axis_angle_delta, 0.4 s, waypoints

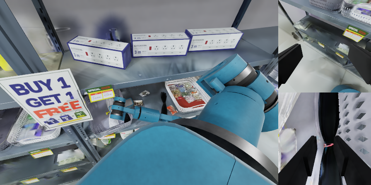R 495 -381 31, 38 -30 -88, -42 -90 12, 25. L 487 300 117, 78 0 -62, 0 -100 0, 72. Base. Head -49 46. Camera 40 -44 772, 46 -52 -72, -75 -66 0

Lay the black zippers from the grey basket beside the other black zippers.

right position: 0.1 0.2 -0.1; rotation: 0.84 -0.32 0.44 0.1; gripper: 2.6
left position: 0.0 0.0 0.0; rotation: -0.73 -0.66 0.17 0.2
base: 0.0 0.0 0.0
head: 0.1 0.0
